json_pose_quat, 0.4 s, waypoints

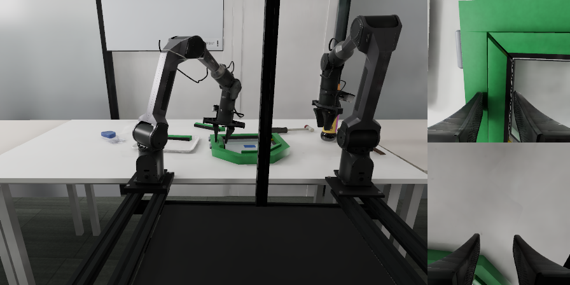R 235 -286 117, -1 0 -100, -98 -21 1, 37. L 297 91 42, 8 16 -98, 9 -98 -15, 34. Camera -757 90 386, 95 3 -32, 3 -100 -1
{"right": {"position": [0.235, -0.286, 0.117], "rotation": [0.001, 0.776, -0.630, -0.005], "gripper": 0.037}, "left": {"position": [0.297, 0.091, 0.042], "rotation": [0.077, -0.995, -0.042, -0.046], "gripper": 0.034}}

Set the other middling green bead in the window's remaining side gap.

{"right": {"gripper": 0.038}, "left": {"position": [0.308, 0.110, 0.071], "rotation": [0.097, -0.993, 0.058, -0.037]}}
